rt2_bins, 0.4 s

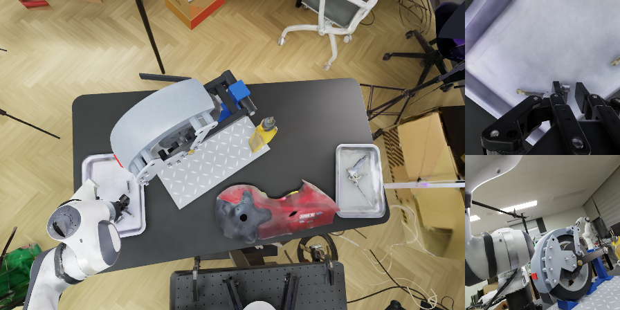R 438 437 30, -1 0 -100, 70 -71 -1, 23. Camera 461 135 904, 15 -15 -98, -13 -98 13

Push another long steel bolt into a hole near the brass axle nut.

0 128 128 122 128 128 128 186
